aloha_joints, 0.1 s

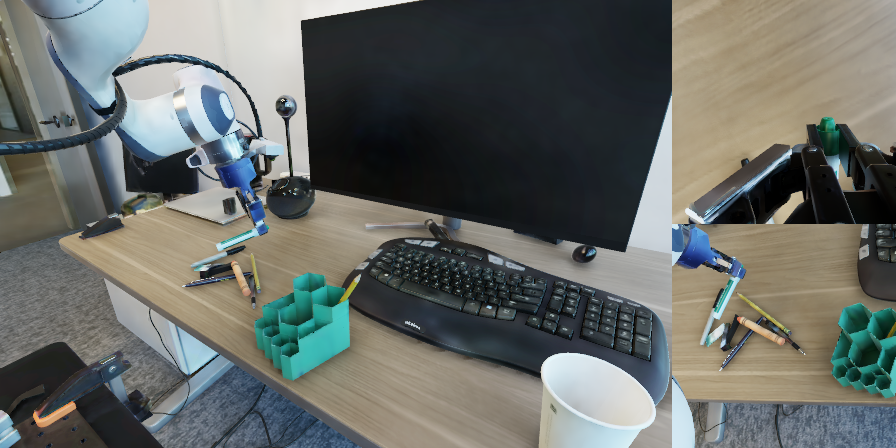R joints 15 56 13 -75 -34 132 -111, 717 285 76, 21 -15 -97, -42 -91 5, 18. Camera 258 -332 388, 70 60 -38, 64 -77 -4
[0.260, 0.969, 0.232, -1.311, -0.592, 2.306, -1.938, 0.21]

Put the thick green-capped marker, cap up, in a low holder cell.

[0.371, 0.774, 0.105, -1.539, -0.703, 2.252, -1.664, 0.01]
